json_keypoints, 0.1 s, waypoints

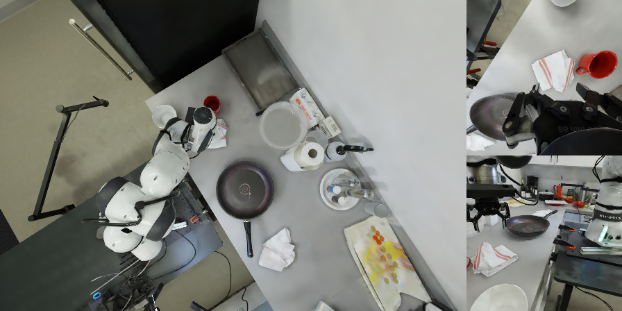R 454 216 153, -1 1 -100, 75 66 0, 88. Camera 424 -24 1433, 5 5 -100, 84 -55 1
{"arm": {"points": [455.0, 214.2, 272.8, 413.2, 179.8, 152.9, 494.2, 251.5, 152.8]}}

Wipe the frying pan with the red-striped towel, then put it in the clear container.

{"arm": {"points": [472.1, 224.7, 260.0, 430.0, 191.5, 139.8, 515.2, 258.2, 140.2]}}
